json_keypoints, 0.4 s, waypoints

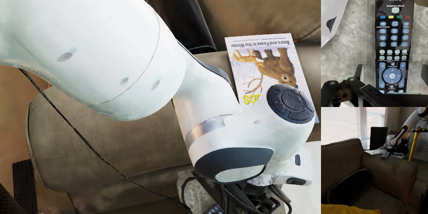R 628 -209 17, -5 -1 -100, -35 94 1, 88. Camera 394 -432 748, 17 56 -81, 96 -29 0
{"arm": {"points": [634.5, -207.9, 137.1, 647.3, -259.4, 16.6, 609.4, -158.3, 17.8]}}

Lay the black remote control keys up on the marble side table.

{"arm": {"points": [633.4, -209.4, 182.9, 646.6, -259.9, 62.2, 608.9, -158.9, 64.0]}}
